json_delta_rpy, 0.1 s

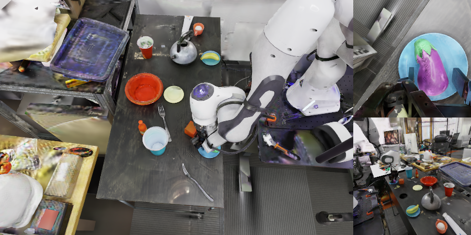R 417 232 25, -16 13 -98, 83 55 -6, 55. Camera 524 568 943, 3 -44 -90, -100 -5 -1

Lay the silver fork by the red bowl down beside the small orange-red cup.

{"arm": {"position": {"x": -0.2, "y": -0.5, "z": 0.2}}}
